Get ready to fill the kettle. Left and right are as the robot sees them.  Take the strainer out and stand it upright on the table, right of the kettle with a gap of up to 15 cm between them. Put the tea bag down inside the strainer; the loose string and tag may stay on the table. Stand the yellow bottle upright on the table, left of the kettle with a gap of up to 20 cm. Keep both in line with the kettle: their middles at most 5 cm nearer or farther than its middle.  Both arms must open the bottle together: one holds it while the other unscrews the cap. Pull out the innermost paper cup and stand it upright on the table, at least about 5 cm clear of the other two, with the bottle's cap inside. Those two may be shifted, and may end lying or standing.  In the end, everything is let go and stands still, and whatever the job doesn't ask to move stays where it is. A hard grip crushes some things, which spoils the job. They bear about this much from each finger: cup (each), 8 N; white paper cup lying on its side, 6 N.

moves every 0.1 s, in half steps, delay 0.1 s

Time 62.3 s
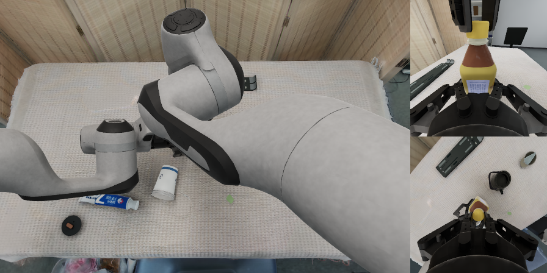C567 R493661335500600500583500444029e548556238 L496690335590537522524499403060e396586253

R498500500500362500490
R498500500500366500490
R498500500500368500490
R500500500500378500490
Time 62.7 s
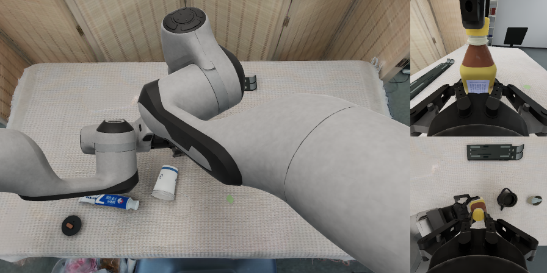C567 R493660335500600500600500508029e549556238 L496690335590537522524499403060e396586253

R500498500500386498490
R500486500500392498490
R500474502500394500490
R498456502500416500490
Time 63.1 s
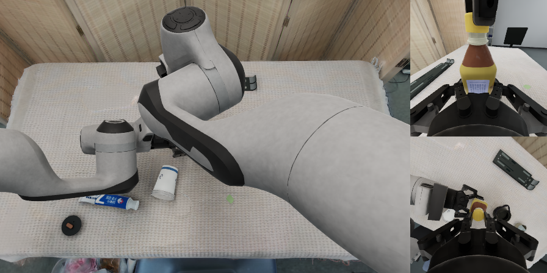C567 R493659335500600500576500566029e550556237 L496690335590537521523499403060e396586253

R498440502500438500490
R496440502500458500490
R498448500500470500490
R496468496498482502490
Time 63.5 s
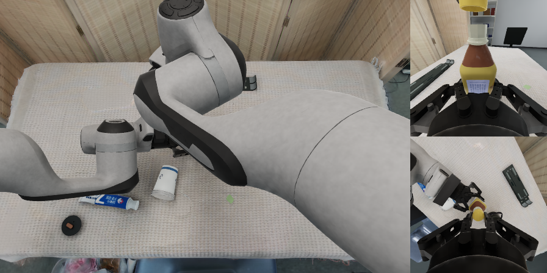C567 R493653336501600501558499581029e550555236 L496690335590537521523500403060e396586253

R496484492498488502490
R496494492496492502490
R496496492496494502490
R496496492496494502490
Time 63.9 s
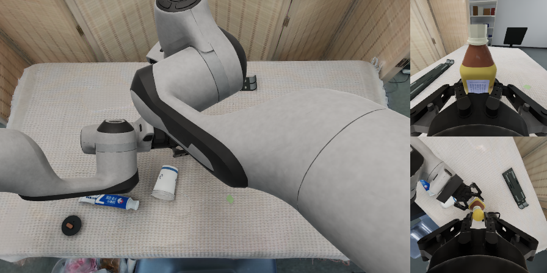C567 R493651336501600501554498584029e550555235 L496690335590537521523500403060e396586253

R496496494498494502490
R496496494
R496496496
R498496496
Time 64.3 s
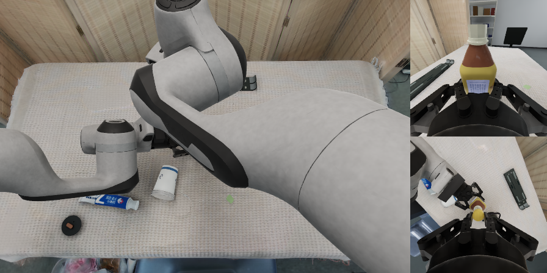C567 R493651335501600500553499585029e550555235 L496690335590537521523500403060e396586253

hold
hold
hold
hold
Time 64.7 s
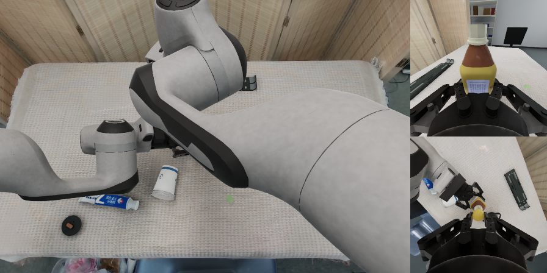C567 R492650335500600500552500585029e550555235 L496690335590537522523500403060e396586253

hold
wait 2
R536500496 L500500500500500500525
R570500493 L500500500500500500525
R621498488 L500500500500500500525
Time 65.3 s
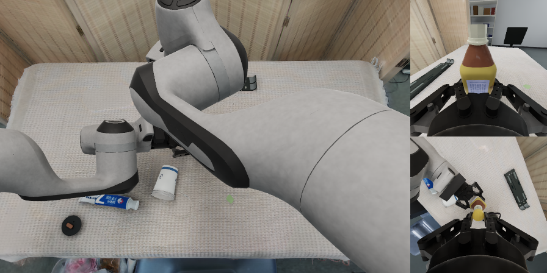C567 R495650335500600500552500585029e551554233 L496690335590537522523500403067e396586253

R659498482 L500500500500500500518
R679498475 L498504500500500502509
R684498471 L498504500
R662498472 L478492495
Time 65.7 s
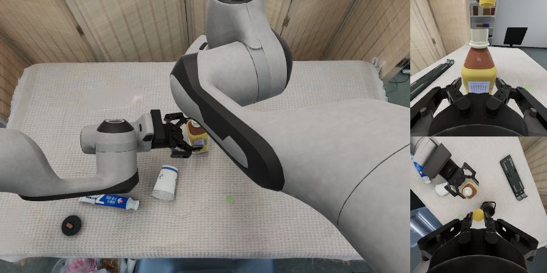C567 R516649334500600498552502585029e553552227 L496689335590537522523500403085e396586253

R640500473 L456480490
R599502479 L427464476502506504500
R569504485 L406450461506512508500
R534506492506500500490 L413454442515534521500
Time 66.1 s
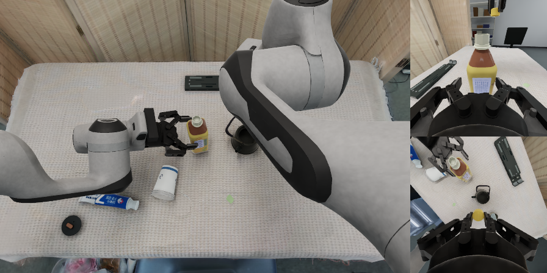C567 R538648331500600497553502585029e554550219 L489686336591536522522503403085e396582248

R514506499506500500490 L428462426522552533500
R504506502506500500490 L450474417528564543500
R502506504506500500490 L462484418530568548500
R502506504506500500490 L466490420534570550500
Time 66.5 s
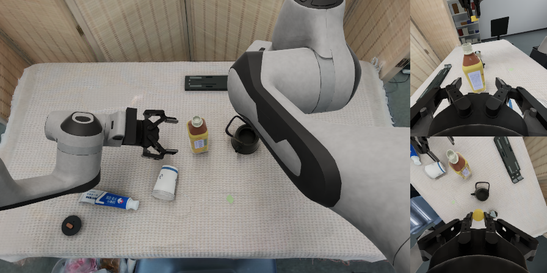C567 R540648330500600497553502585029e554550218 L480680328589545506497518402085e398573241

R502506504506500500490 L466494422536572550500
R502506502 L466500426540572550500
R502504500 L467502428542574550500
L469506430542574550500
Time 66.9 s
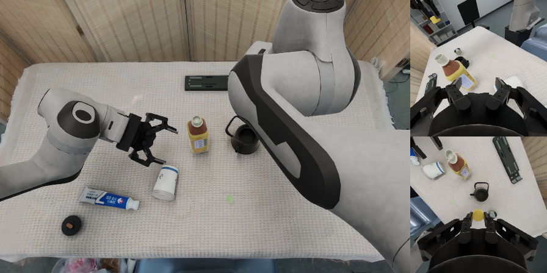C567 R540649330500600499553500585029e554550217 L475679317573567486454532417085e409563234

L471506431542574550500
L473508431542574548500
L473510433542576548500
L471514435544576550500
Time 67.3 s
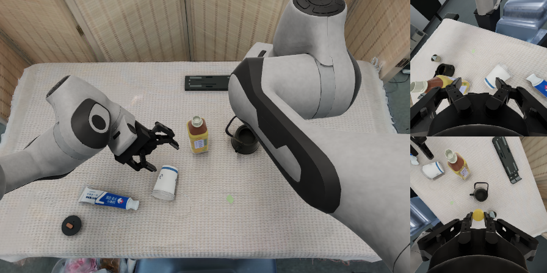C567 R540649330500600500553500585029e554549217 L472680308550584478421533448085e422556227

L471516439546574550500
L471518442548574550500
L469520442549574552500
L468516450546568550500
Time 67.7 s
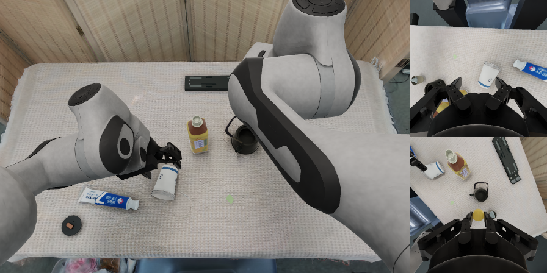C567 R540649330500600500553500585029e554549217 L471683300525595483404523487085e438552217

L468512456542560546500
L471506471532546536500
L477500481527534527500
L482498493517522517500
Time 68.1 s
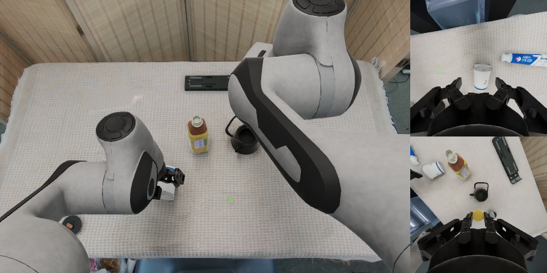C567 R540649330500600500553500585029e554549217 L469685294506600494401507513085e451551206

L490496500512512509500
L496496504508508504500
L502496506508506500500
L504496506506504500500
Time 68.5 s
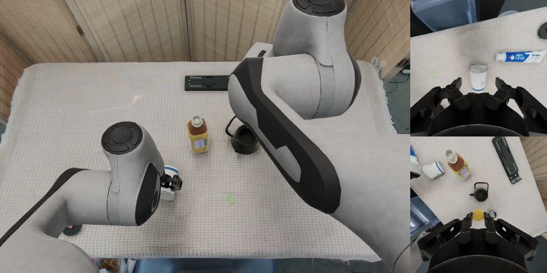C567 R540649330500600500553500585029e554549217 L467685293500600497402501519085e455551201

L504496504506504500500
L504496502
hold
hold
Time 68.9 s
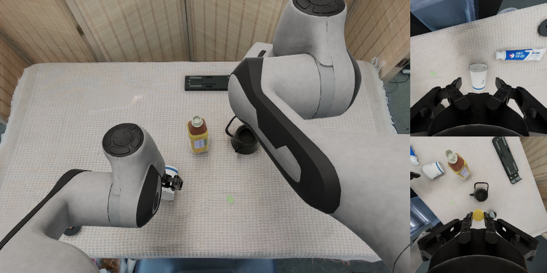C567 R540649330500600500553500585029e554549217 L467685293500600499402500521085e456551201

hold
hold
hold
hold
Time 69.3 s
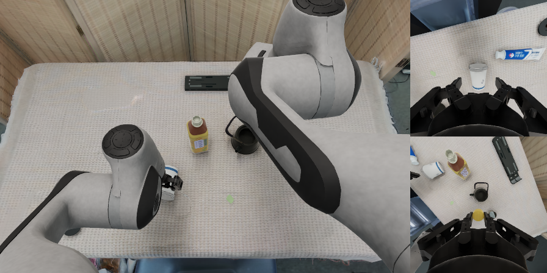C567 R540649330500600500553500585029e554549217 L467684293500600500402500521085e456551200

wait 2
L499528486492498500500
L495554470486498501500
L496566464484498503500
L497580470486496501500
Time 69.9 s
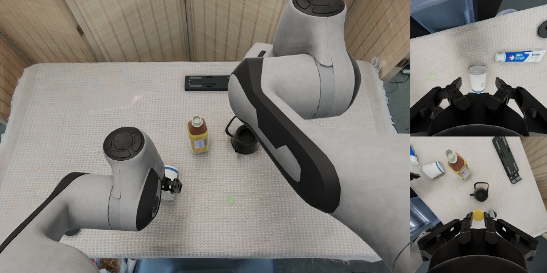C567 R540649330500600500553500585029e554549217 L465689290497600496402498522085e453551204

L505584478488496497500
L513564489492494494500
L522560495495492488500
L526556499497492486500
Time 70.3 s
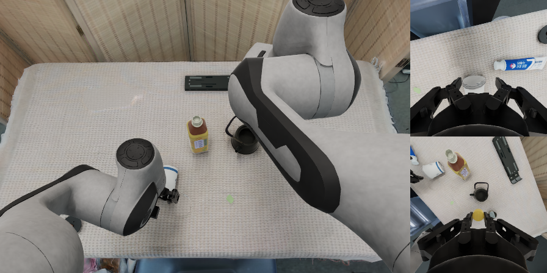C567 R540649330500600500553500585029e554549217 L463698286493599493403494523085e443551214

L520552499496492490500
L520540499496492490500
L518534503498494494500
L514526509500494496500
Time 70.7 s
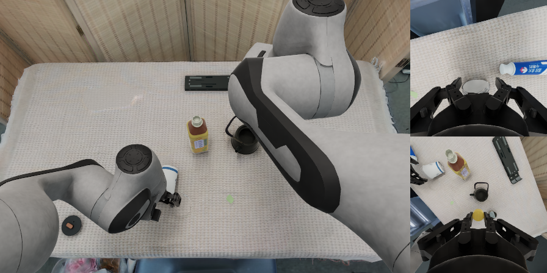C567 R540649330500600500553500585029e554549217 L464705284497600491402499522085e430554225

L511524511
L509522512
L509520512
L507520512
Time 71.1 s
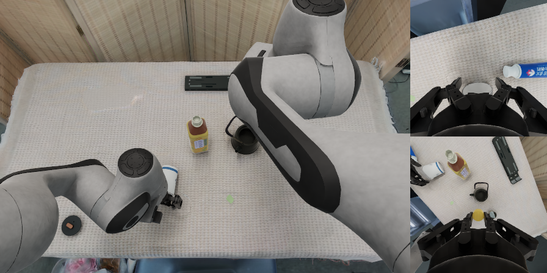C567 R540649330500600500553500585029e554549217 L464709283498600491402500522085e428556229

L507522512
L507516514
L507512516
L507506516
